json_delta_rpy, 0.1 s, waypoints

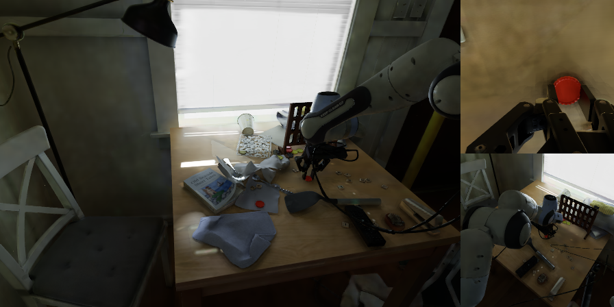R 649 -247 13, 1 0 -100, 67 74 0, 30. Camera 282 607 646, 58 -62 -53, -72 -70 3

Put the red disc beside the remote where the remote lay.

{"arm": {"position": {"x": 1.1, "y": 1.2, "z": 1.0}, "rotation": {"roll": 0.1, "pitch": 0.0, "yaw": 0.0}, "grip": 0.55}}
